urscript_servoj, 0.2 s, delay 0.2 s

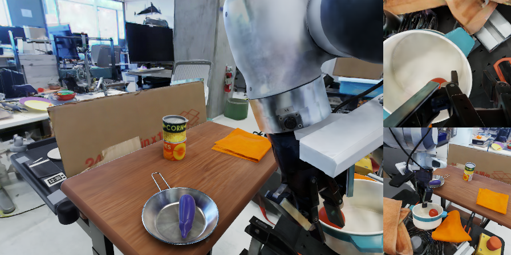R joints 7 11 13 -154 -6 138 53, 262 103 66, -41 -17 -89, 38 86 -34, 36. Camera 261 417 303, 60 -71 -36, -75 -66 5
servoj([0.1267, 0.1864, 0.2245, -2.6808, -0.0996, 2.4007, 0.9196])
rq_move(152)

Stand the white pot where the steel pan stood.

servoj([0.1265, 0.1905, 0.2260, -2.6830, -0.1140, 2.4097, 0.9376])
rq_move(254)
